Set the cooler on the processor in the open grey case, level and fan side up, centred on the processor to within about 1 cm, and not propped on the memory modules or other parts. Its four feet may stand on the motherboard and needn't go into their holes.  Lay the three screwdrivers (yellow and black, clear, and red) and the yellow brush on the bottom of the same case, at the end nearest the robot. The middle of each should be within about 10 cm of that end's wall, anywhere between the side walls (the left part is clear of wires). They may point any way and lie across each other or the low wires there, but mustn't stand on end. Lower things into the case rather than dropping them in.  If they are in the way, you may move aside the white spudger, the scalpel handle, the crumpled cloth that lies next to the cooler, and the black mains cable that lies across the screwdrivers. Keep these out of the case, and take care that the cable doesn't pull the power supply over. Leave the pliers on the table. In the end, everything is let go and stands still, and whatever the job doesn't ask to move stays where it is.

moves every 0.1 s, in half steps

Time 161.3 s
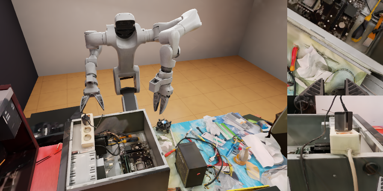C534 R422677469519535408402500479119e408636633 L518667457488599491429498570029e559551530 E500533

L560498515502474498500e504474528
L554486504498476500500
L562488507498472500500
L557492510500474500500
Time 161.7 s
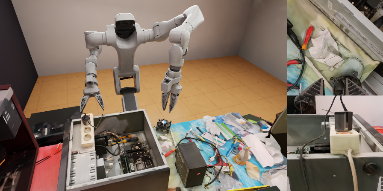C534 R422677469519535408402500479119e408636633 L533668460491599491415498553029e561548535 E500533

L557494512502474500500e501478525
L566496514502470500500e497474524
L553486501496476499500
L553490501498474500500
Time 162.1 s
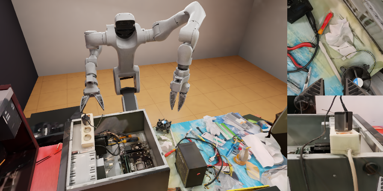C534 R422677469519535408402500479119e408636633 L543668463493599491408497539029e562545539 E500533

L561502509500468500500
L550502507500476500500
L546506504500476500500e494488509
L556518508500466500500e493490505
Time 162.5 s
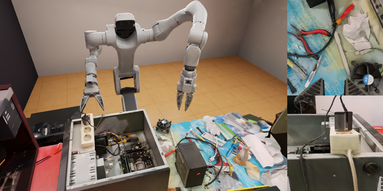C534 R422677469519535408402500479119e408636633 L556671467495600492401497517029e563544540 E500533

L541508499498476498500
L533512497498476500500
L542528503500468500500
L550540505500462498500
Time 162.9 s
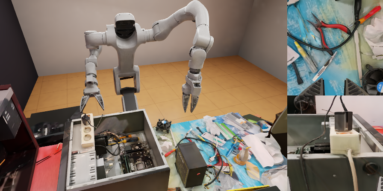C534 R422677469519535408402500479119e408636633 L563675468498600491400498499029e564545540 E500533

L544544503500460498500
L538554504502460498500e534536495
L534562505502462498500e544548495
L527566508502462502500
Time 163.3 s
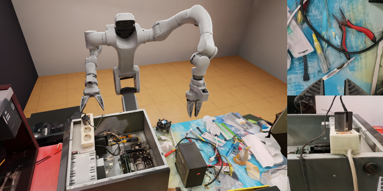C534 R422677469519535408402500479119e408636633 L573686469502600492405499469029e569551539 E500533

L521558507502468502500
L517548506502476500500e533542499
L509528504502486500500e537538508
L505528507502486502500
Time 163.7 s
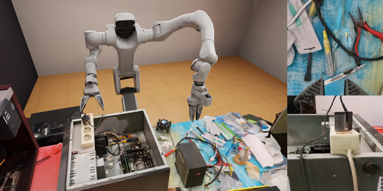C534 R422677469519535408402500479119e408636633 L576694469503600493411500455029e574558539 E500533

L507528506502486502500
L508524502502488500500e521528505
L507520504502490500500e523528507
L505520505500490502500
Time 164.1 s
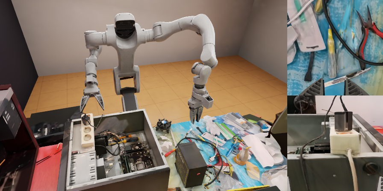C534 R422677469519535408402500479119e408636633 L578698470504600494414500448029e577562539 E500533

L503516503500492502500
L502512502500494500500
L503512503502494500500
L503512503502494500500
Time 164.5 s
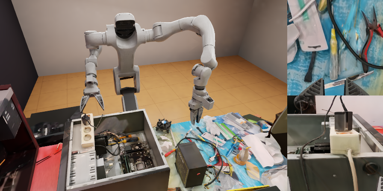C534 R422677469519535408402500479119e408636633 L578700470504600494416500445029e578563539 E500533

L504510501500494500500e510514502
L500506500e509510506
L498504502
hold
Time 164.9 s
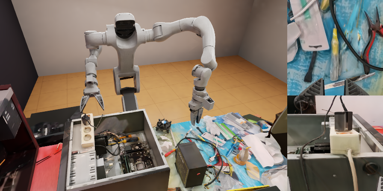C534 R422677469519535408402500479119e408636633 L579701470504600495418500443029e579565539 E500533

hold
L501530496
L502560492
L502576490
L501548496
